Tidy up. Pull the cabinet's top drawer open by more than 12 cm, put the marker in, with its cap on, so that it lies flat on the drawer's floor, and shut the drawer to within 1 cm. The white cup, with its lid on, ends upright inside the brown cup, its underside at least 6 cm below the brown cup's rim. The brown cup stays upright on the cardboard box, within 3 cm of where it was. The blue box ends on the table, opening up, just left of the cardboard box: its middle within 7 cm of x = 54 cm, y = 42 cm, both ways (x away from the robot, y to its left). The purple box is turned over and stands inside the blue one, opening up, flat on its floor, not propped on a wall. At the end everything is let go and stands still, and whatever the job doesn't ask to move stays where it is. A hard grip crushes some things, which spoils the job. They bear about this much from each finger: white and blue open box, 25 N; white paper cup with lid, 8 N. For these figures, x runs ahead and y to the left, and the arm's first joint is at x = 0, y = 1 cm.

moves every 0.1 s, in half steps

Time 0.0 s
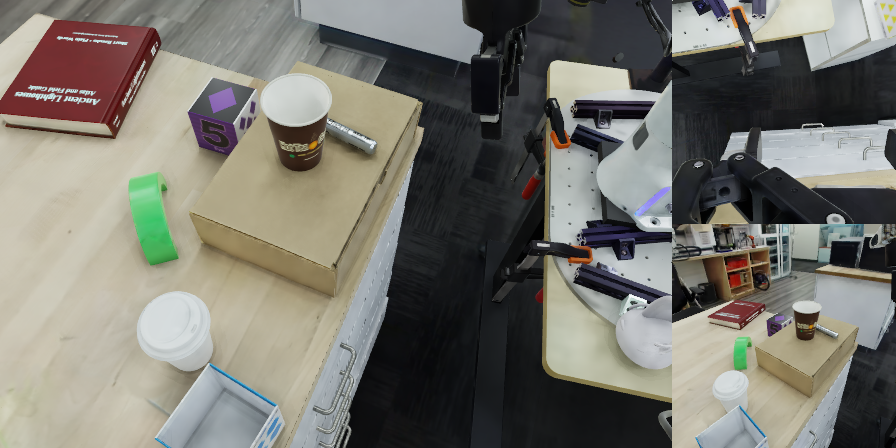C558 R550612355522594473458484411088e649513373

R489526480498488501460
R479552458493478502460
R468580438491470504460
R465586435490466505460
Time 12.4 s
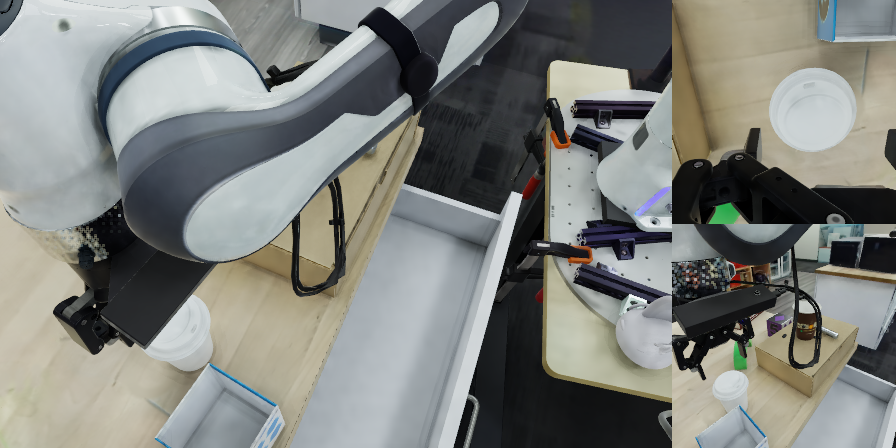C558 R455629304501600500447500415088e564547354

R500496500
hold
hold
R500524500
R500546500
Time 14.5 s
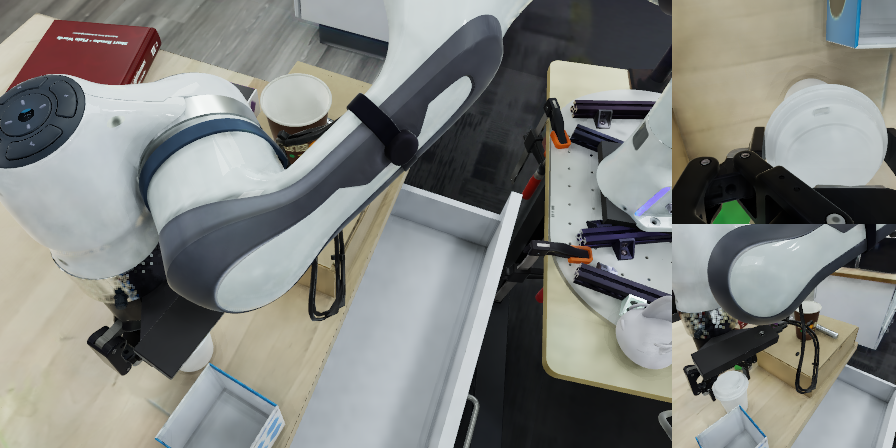C558 R455645304500600500446500416083e562551353

hold
hold
hold
R501466504
R502432509
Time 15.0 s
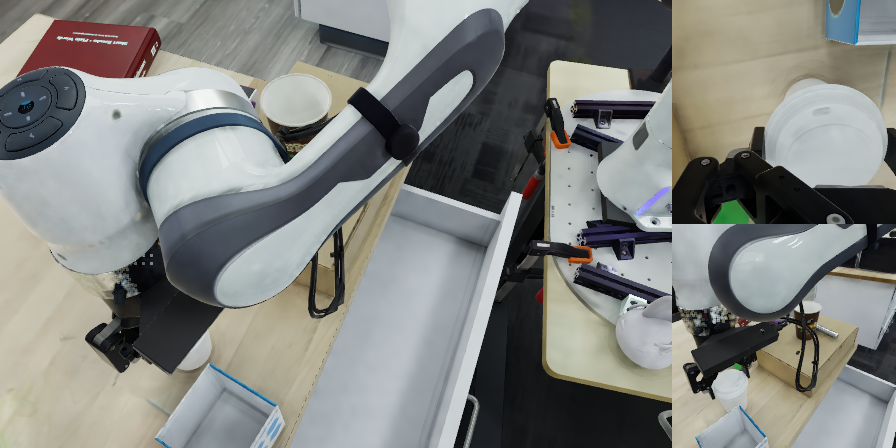C558 R454644305499600500446500416083e562550354

R508396529
R512392545
R512406564
R514412567
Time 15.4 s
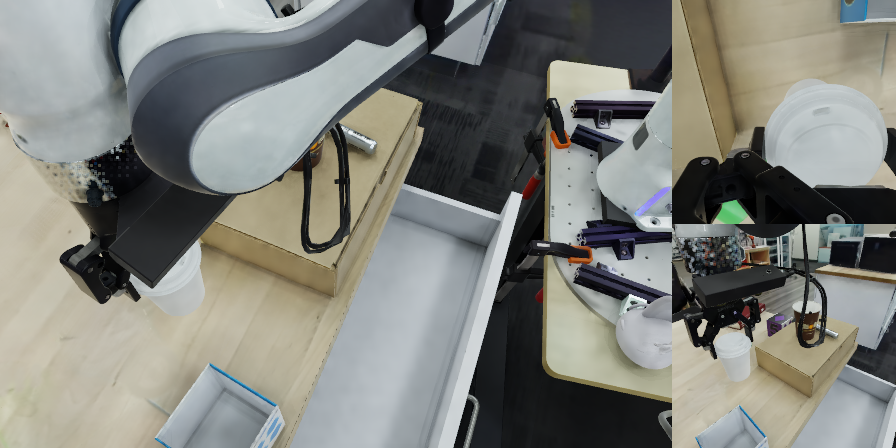C558 R456621316499600500446500416083e569539359

R519414570
R521412571
R526418574
R530424576501502498490
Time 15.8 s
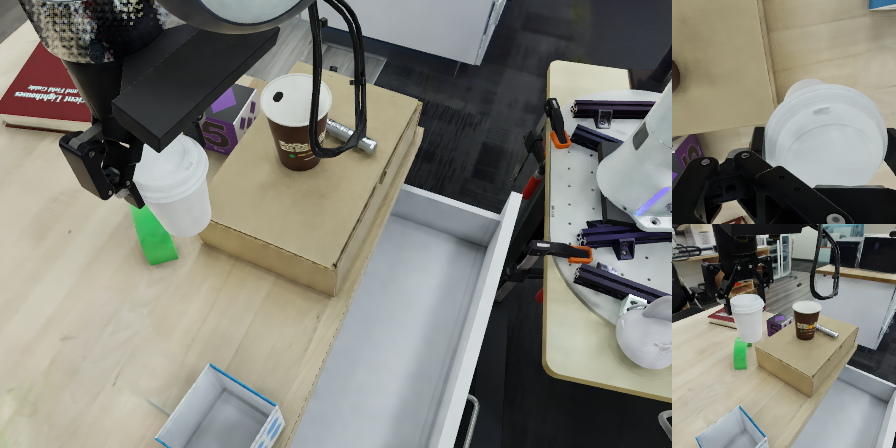C558 R460603331499600500446500416083e577529366

R541432581
R549438583
R561450585
R567462584
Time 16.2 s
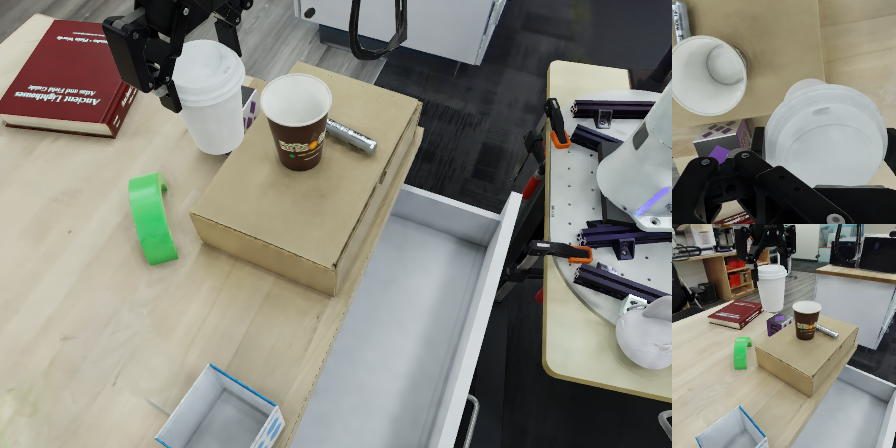C558 R469591347500600501445500416083e587521371

R572480580
R574490576
R567504561
R559508549
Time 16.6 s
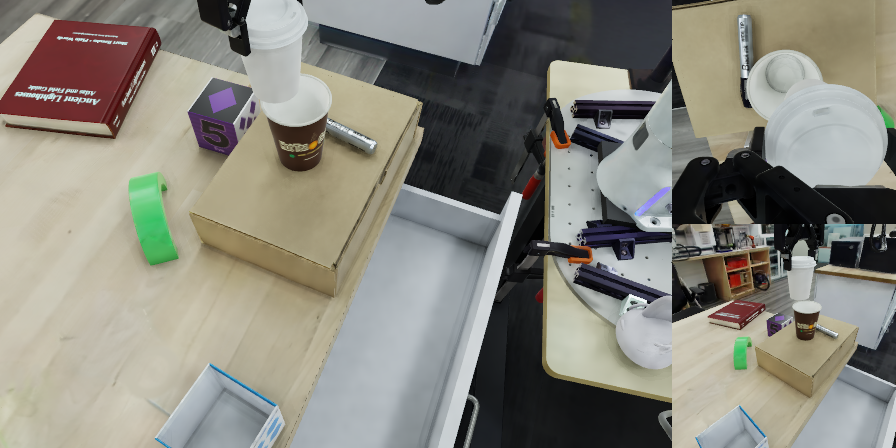C558 R483588364500600500445501416083e603513376

R537520530
R522526519
R507516506
hold
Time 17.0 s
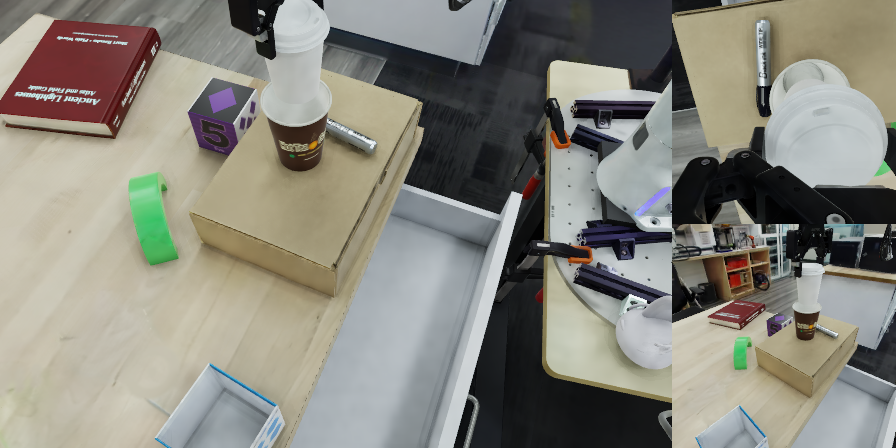C558 R489593368500600500445500416083e609512377

R501492498
R502494499
hold
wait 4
R498530499
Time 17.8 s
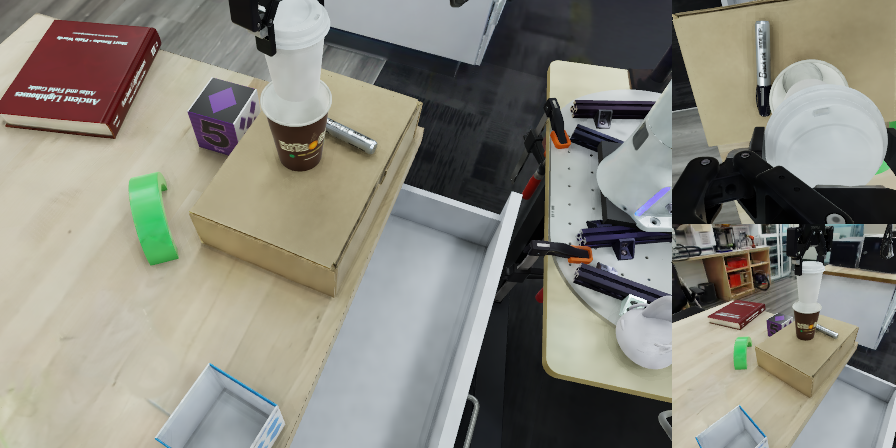C558 R489593368500600500445500416083e609512377

R497560497
R495558496
R496546499
R500536500
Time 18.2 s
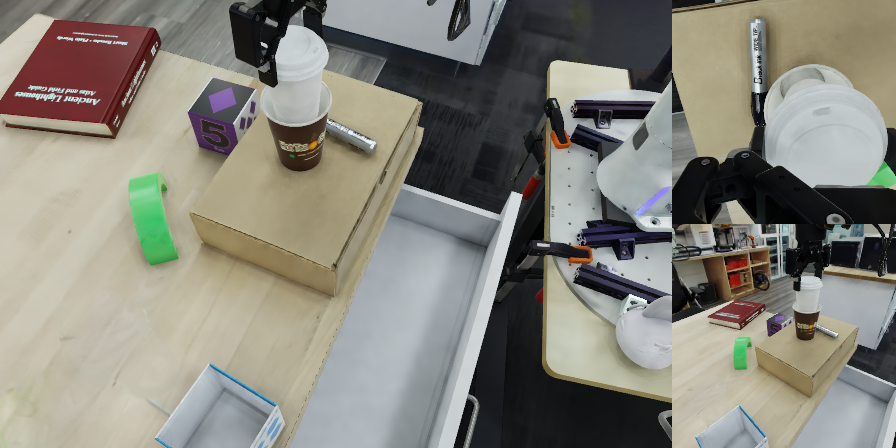C558 R489602368500600500446500416083e607512377

R502546501
R498536501
R498522501
R500518500
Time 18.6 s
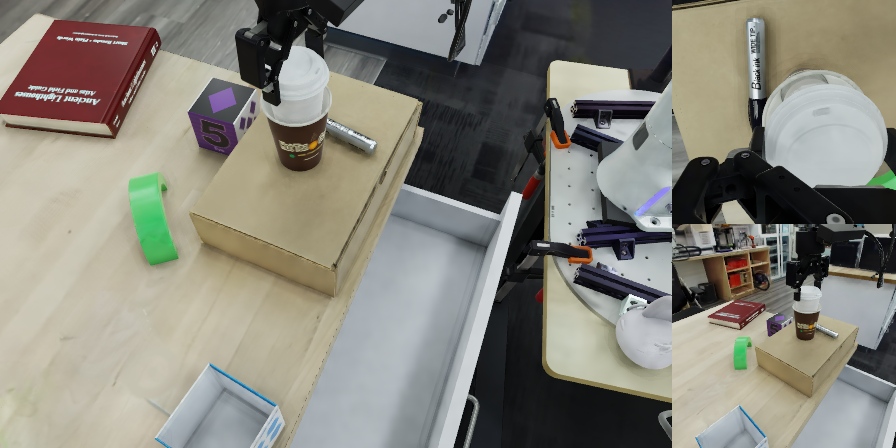C558 R489610368500600500446500416083e605513377

R500522500
R498520501
R498516501
R499512502
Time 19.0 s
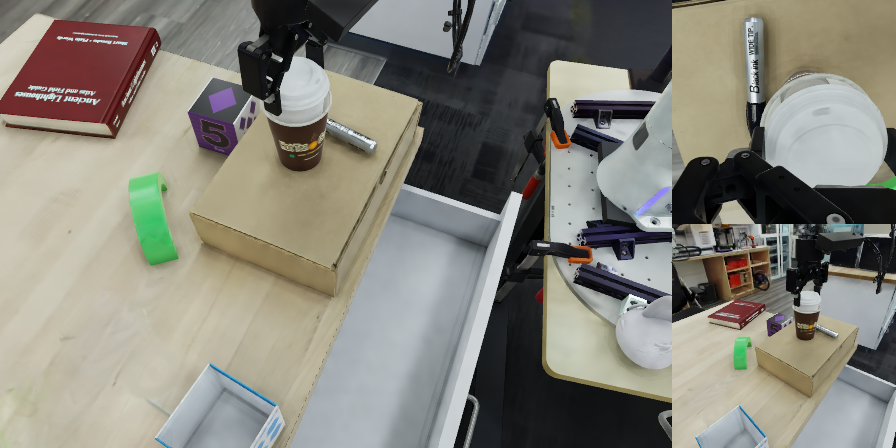C558 R489614368500600500446500416083e604513377

R500512500
R500512500
R499510502
R498506501499502502514
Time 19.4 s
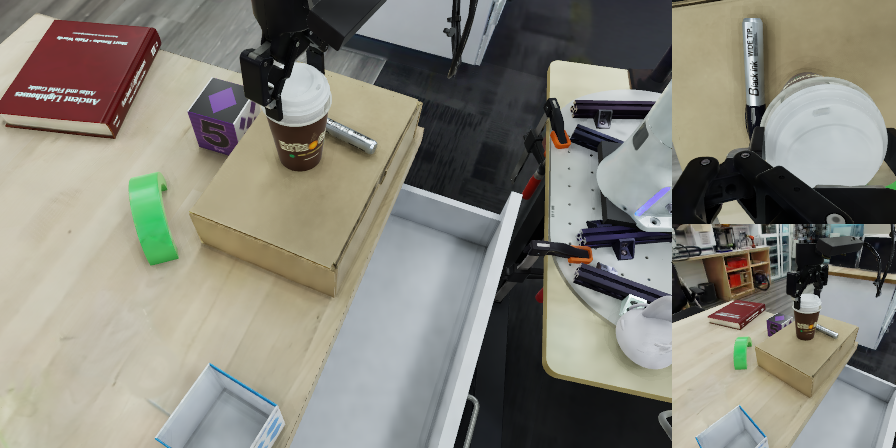C558 R489616368500600500445500416083e604513377

R498502501499502502505
R500502500500500500505
hold
hold
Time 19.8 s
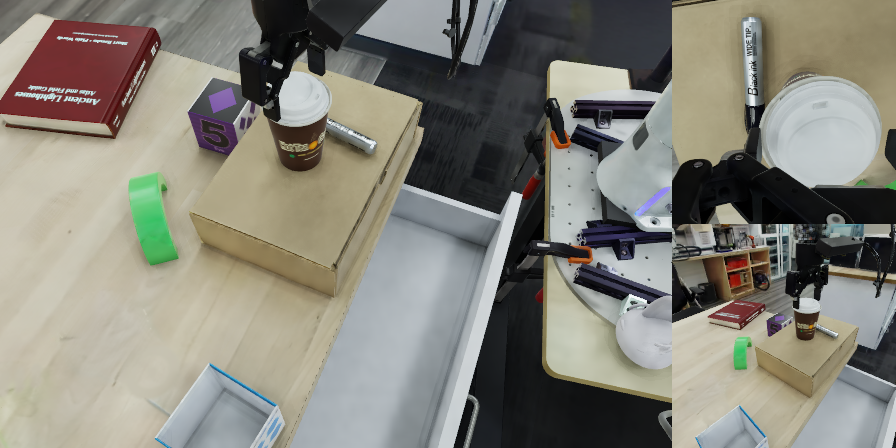C558 R489616368500600500445500416088e604513377

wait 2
R502466501
R502432501
R541420502503500503500
R580440503506500508500
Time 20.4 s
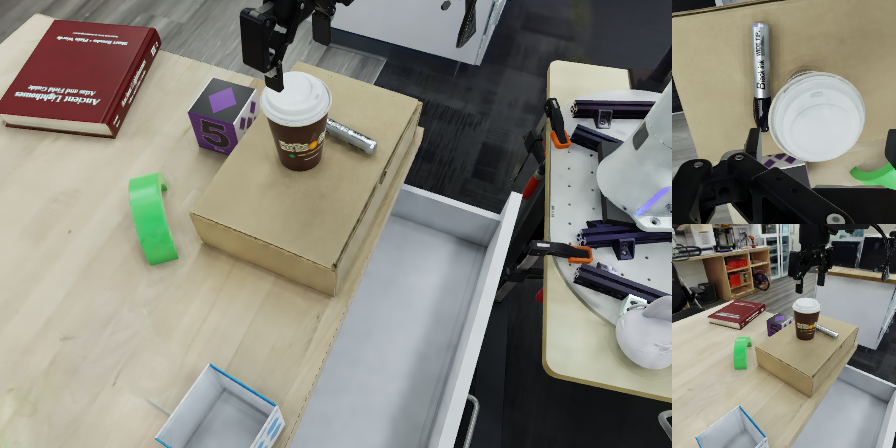C558 R493603368498600501445500416088e612512377

R612480502509500513460
R618496501509500513460
R585540502507498512460
R551570503507498512462
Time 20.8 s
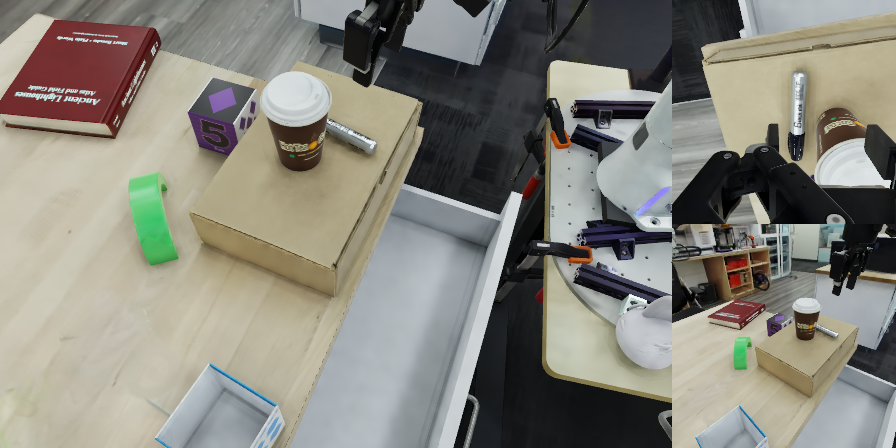C558 R513603368491599506446500416065e636510378

R516588503505500510472
R499578502504500507482
R491556504501500504492
R490546505
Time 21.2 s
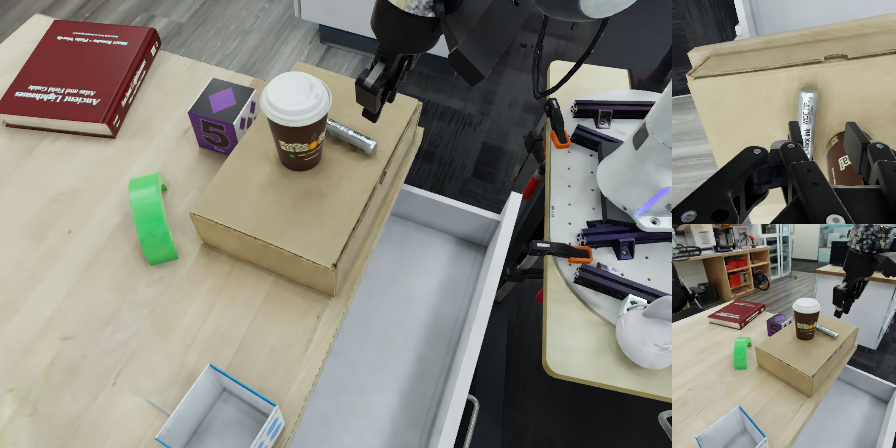C558 R514620369485599509446500416036e634510377

R495522503
R500504500
hold
hold
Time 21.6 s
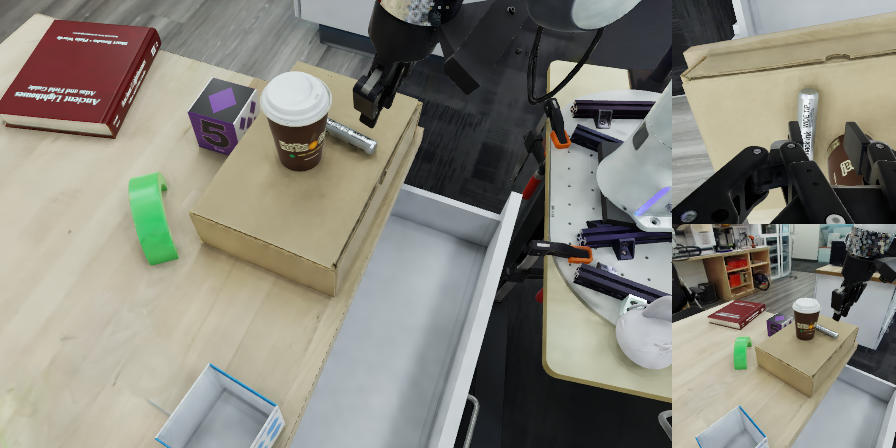C558 R514622369485598509446499416036e632510377

hold
hold
R497528503
R494552507502500499500
R492546506
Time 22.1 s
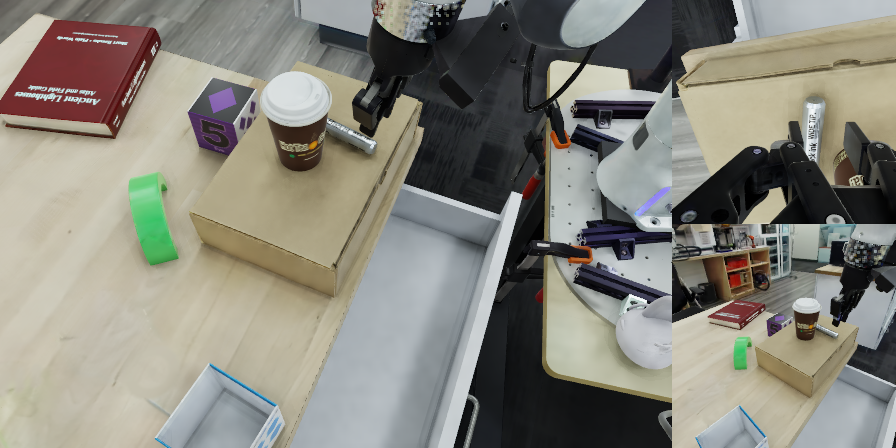C558 R514629370486599510446501416036e629510377

R491534504
R494524505
R494536505
R493524502
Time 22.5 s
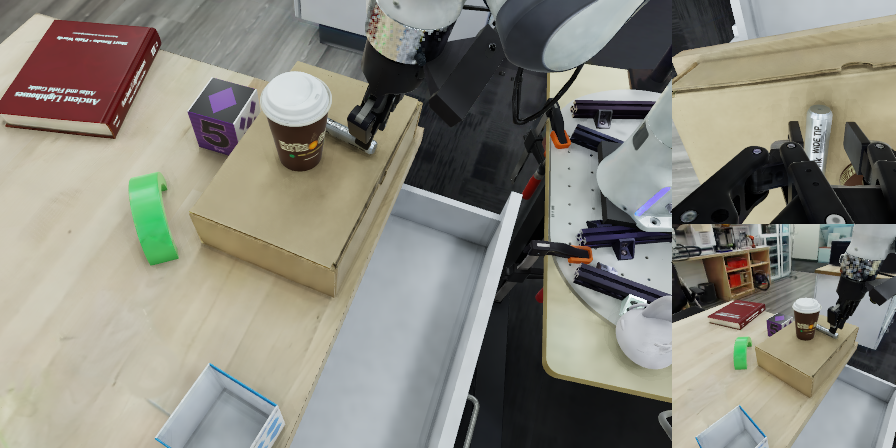C558 R513634371486599510446501416036e623510376

R496514501
R498512501
R497518503
R495518503
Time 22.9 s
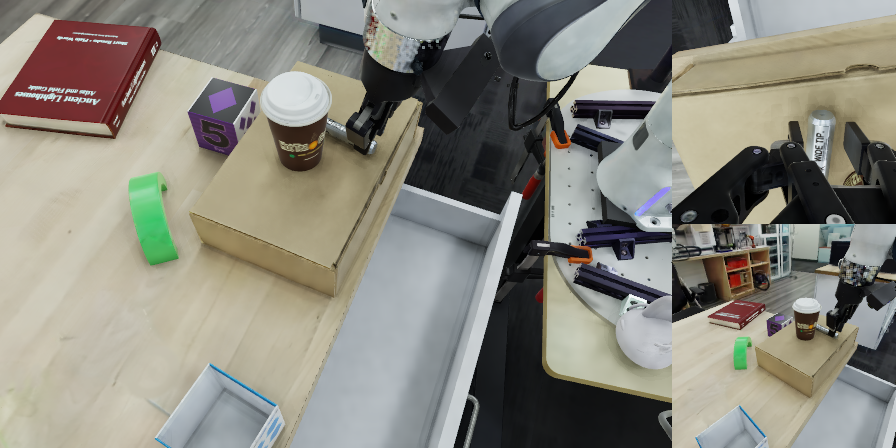C558 R512638371486599510446501416036e621510376

R496514501
R496514501
R496514501
R498510501500500500464
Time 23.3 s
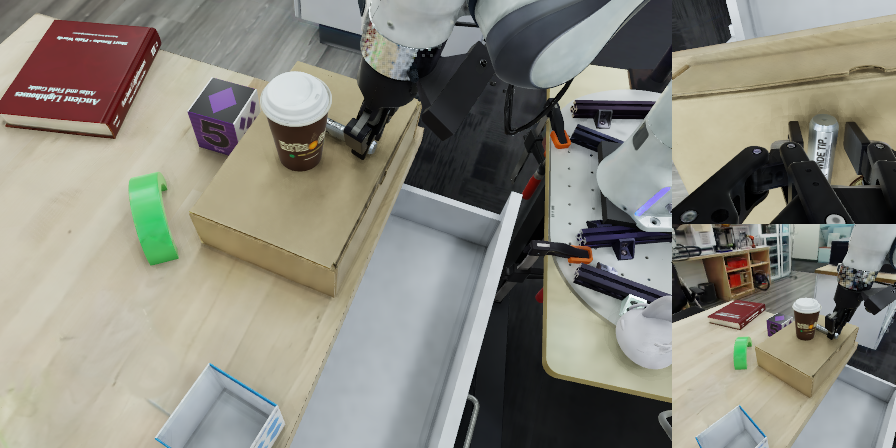C558 R512640371486599510446501416034e618510376

R498504499500500500464
R498502499500500500468
R498502501500500500478
R498500501500500500480
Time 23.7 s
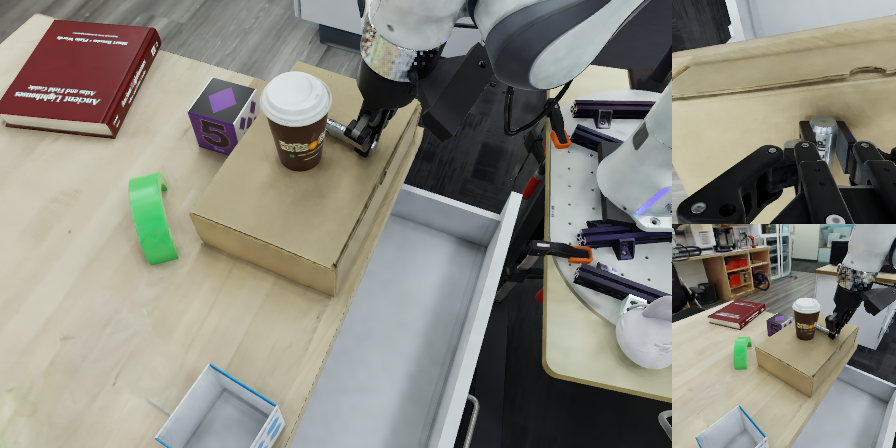C558 R512640371486599510446501416020e618510376

R498500501499500502480
R498500499500500500480
hold
hold
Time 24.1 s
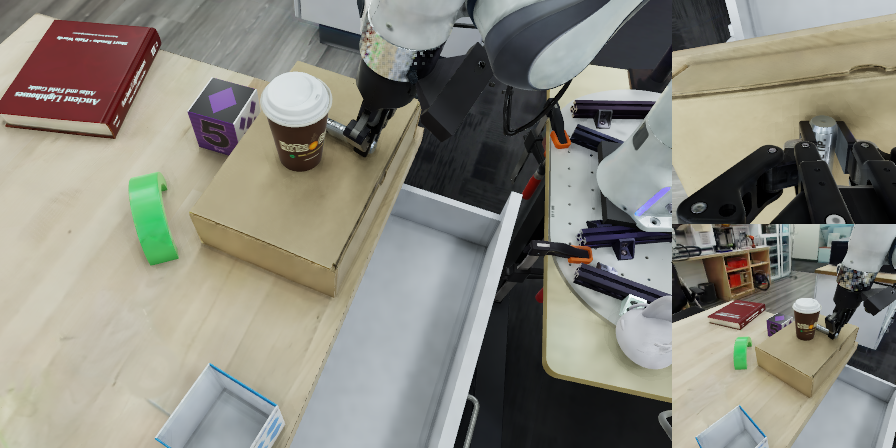C558 R511640371486599510446501416020e618510376

hold
hold
R514470508
R527440516500498500490
R568438516500484500490
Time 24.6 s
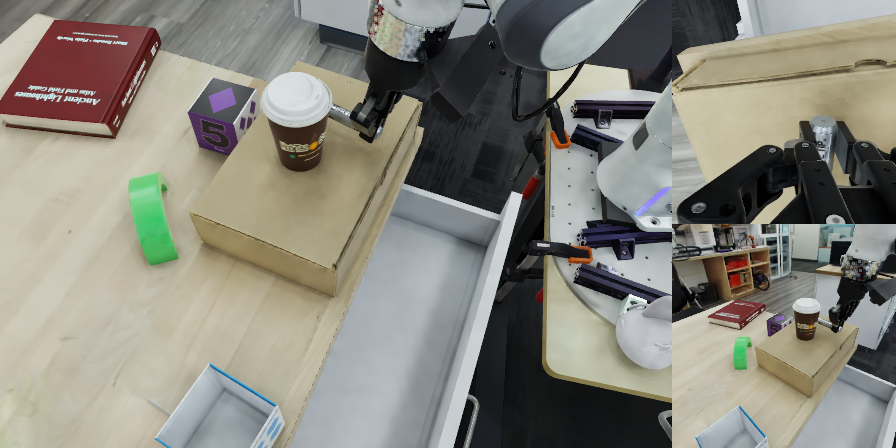C558 R515633373486598510448501414020e626510377

R600462508499472498490
R595494476499466498490
R569496449499462498490
R540500414499462496490
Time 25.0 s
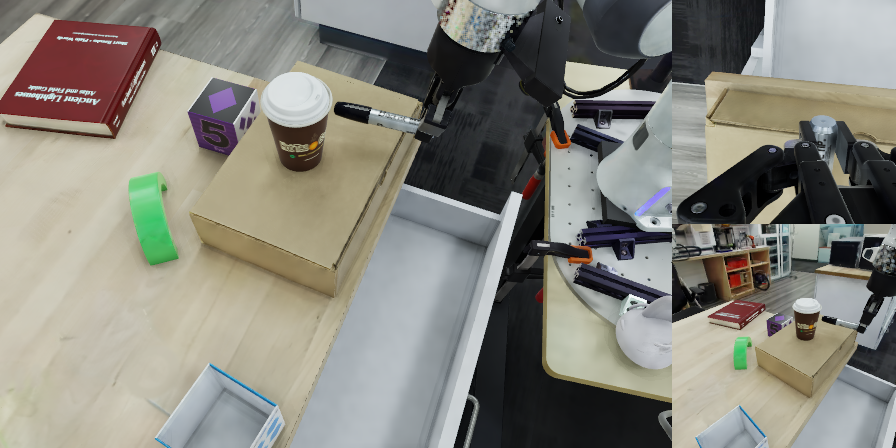C558 R531630369485599507469502405020e645511379

R527500402497464495490
R516498390499464496490
R510500386499462496490
R507502385499464496490
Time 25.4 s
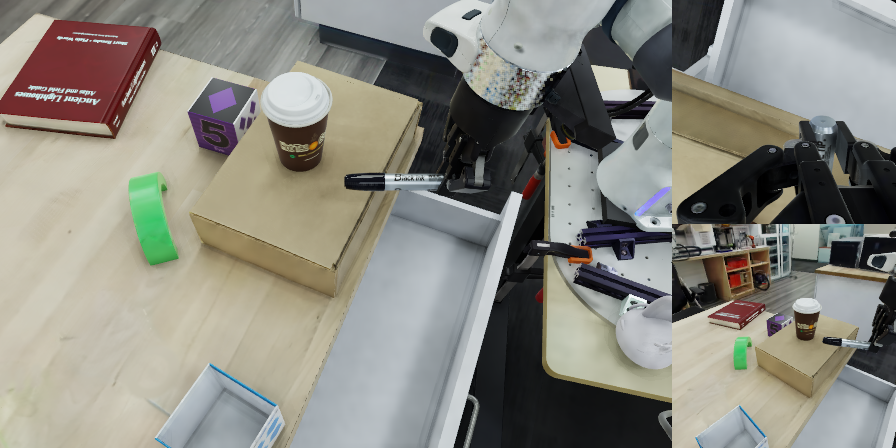C558 R535630347487599503498503400020e644511380

R506502387497464495490
R500512394499462496490
R494522398499462496490
R480546413499464496490
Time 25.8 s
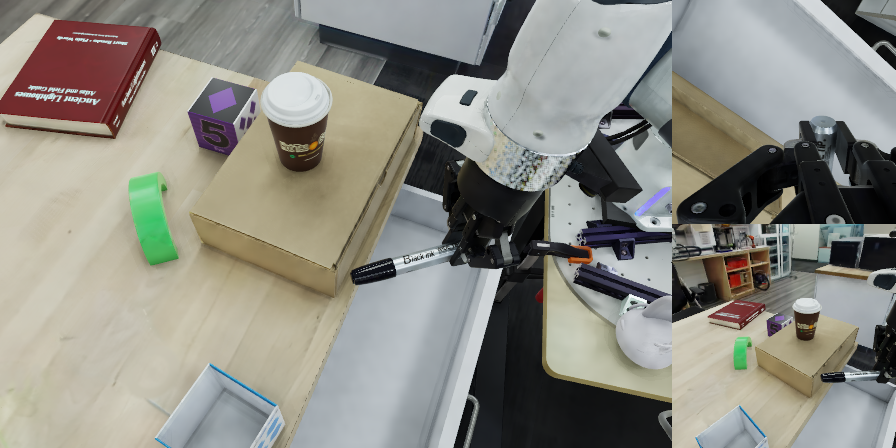C558 R535634322490599500529503404020e630510375

R470558424499464496490
R461578443499464498490
R455586449499464498490
R454596457499466498490
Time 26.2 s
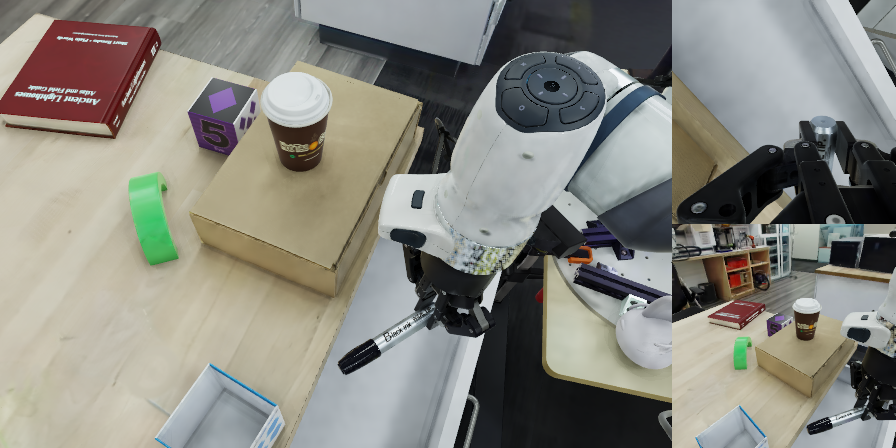C558 R528651310493600497554501416020e608514366

R453598461501470498490
R463602470501476498490
R471604477501482498490
R483606489500490500490
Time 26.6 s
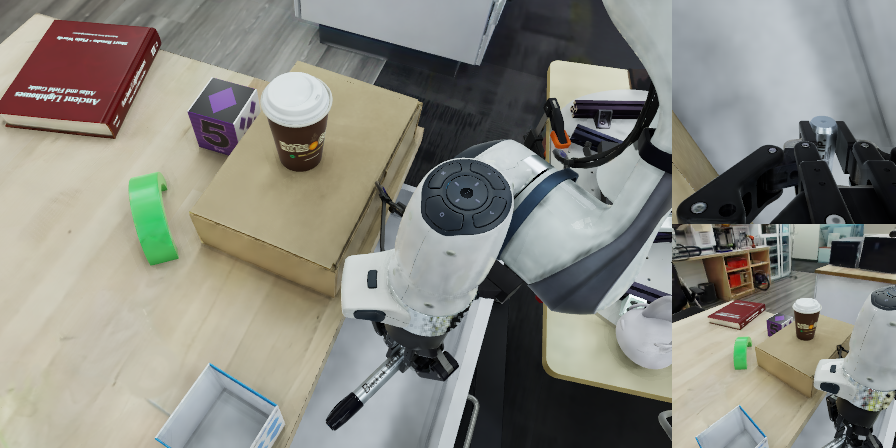C558 R522674304496600496567500426020e587525357

R490608497
R498596499
R496584499
R494562498
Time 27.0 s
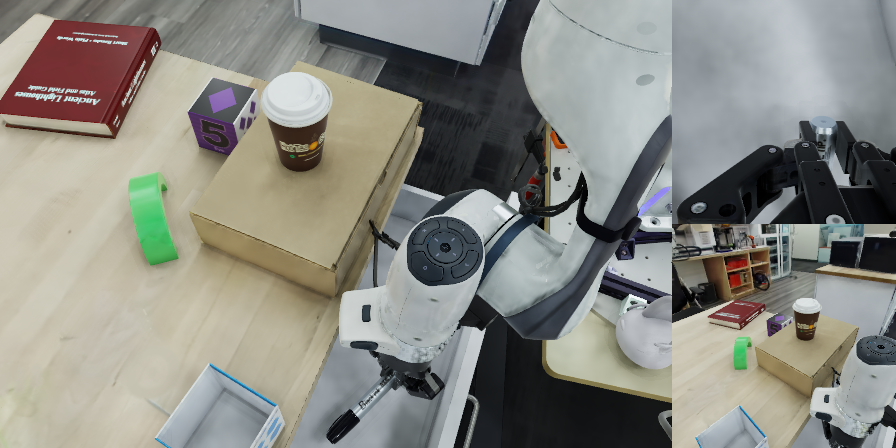C558 R522693304496600496568500426020e575536350

R494552498
R496532499
R496518501
R496506501
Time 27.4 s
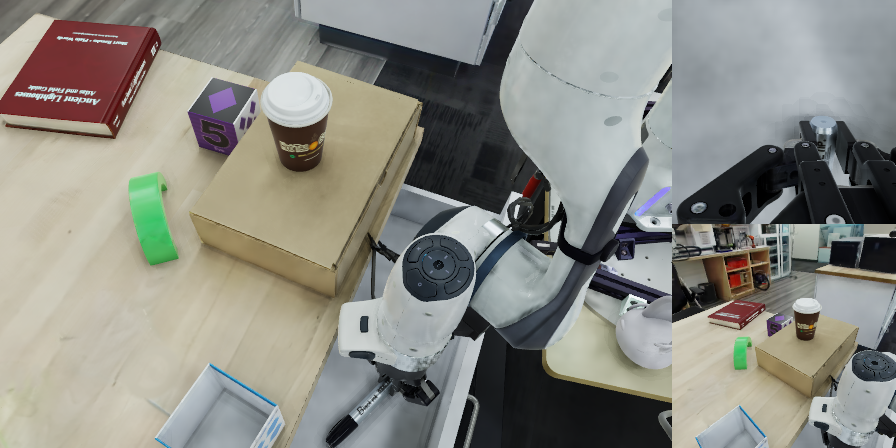C558 R521700304495600496568500426020e572542347

hold
R498502499500500500514
R499502502500500500514
R498502501500500500514
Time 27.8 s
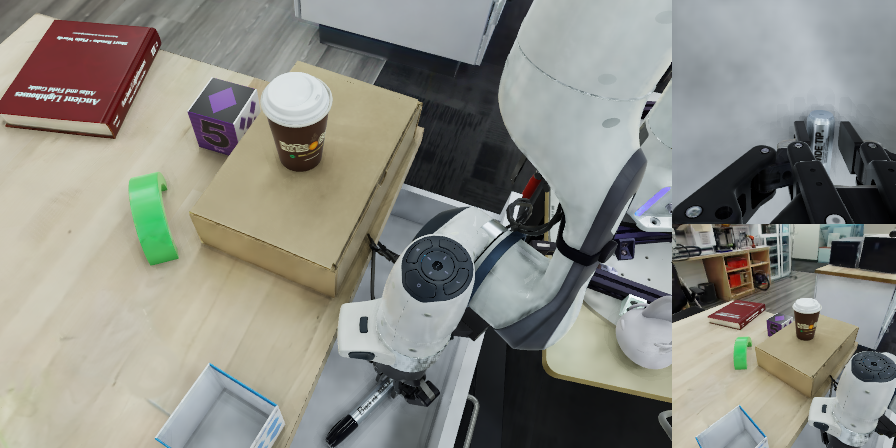C558 R521700304496600496568500426031e572542347

R498500499500500500506
hold
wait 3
R499466502
R499434502
